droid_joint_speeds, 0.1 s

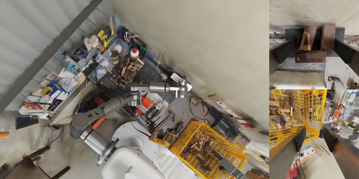R joints 151 -41 -97 -105 106 116 -126, 375 -360 341, 17 62 -77, -6 78 62, 40. L joints -145 -107 149 -50 -24 84 -54, 684 83 133, 31 0 -95, -2 -100 -1, 85. Camera 235 189 1533, 12 10 -99, 62 -78 0

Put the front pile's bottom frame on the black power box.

[0.00, 0.00, 0.00, 0.00, 0.00, 0.00, 0.00, 0.58, 0.04, -0.04, -0.13, 0.01, 0.14, 0.02, 0.07, 0.00]
